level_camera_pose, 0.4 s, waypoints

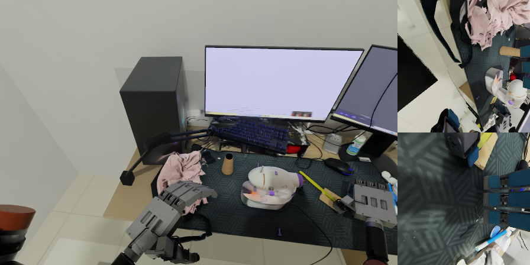R 590 726 383, 22 97 13, -84 26 -48, 30, tips -104 -68 134, -97 -108 134, -71 -124 130, -45 -140 127. L -22 589 216, 42 91 0, 10 -5 99, 145, tips -105 36 147, -158 206 126, -127 222 126, -95 235 127. Base. Camera 743, -1 66 75, 100 1 0
R647682346522597513416526452030t500500500i500500500m500500500r500500500 L495647304542591500510495599145t500500500i500500500m500500500r500500500 B500500500

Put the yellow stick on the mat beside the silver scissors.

R649681341522597513416526452034 L495647304542591500510495599144
